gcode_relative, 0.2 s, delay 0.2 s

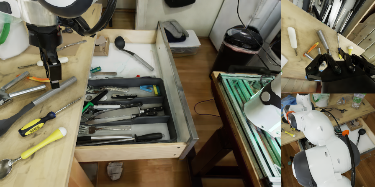R 736 26 312, 14 17 -97, -56 83 6, 47. Camera 501 367 666, -4 -65 -76, -100 -1 6

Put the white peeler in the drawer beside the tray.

G91 G1 X6.0 Y-19.1 Z-0.8 A-0.3 B-1.4 C-2.1 S47.1
